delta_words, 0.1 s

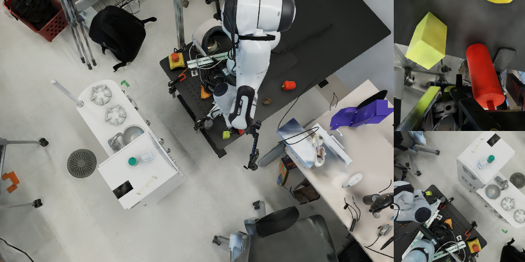R 212 1427 326, 36 90 -26, 60 0 80, 57. Camera 2027, -1 98 21, 100 1 0

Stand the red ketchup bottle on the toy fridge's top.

R left 1 up 2 tipaway 0 open 1
